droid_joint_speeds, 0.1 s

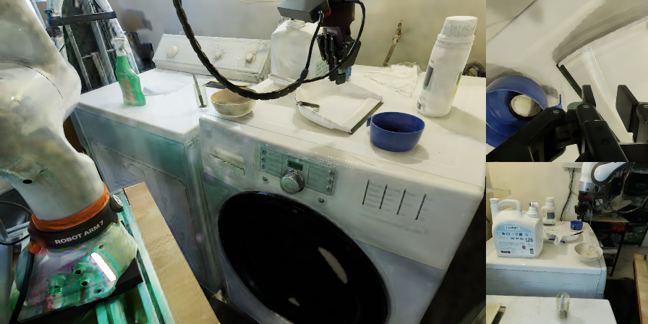R joints -21 1 18 -121 -4 130 14, 584 -32 133, 13 -5 -99, 26 97 -2, 25. Camera 87 -485 347, 38 74 -56, 86 -50 -7

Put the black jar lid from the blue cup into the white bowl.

[-0.14, 0.52, -0.18, 0.63, -0.03, -0.30, -0.32, 0.72]
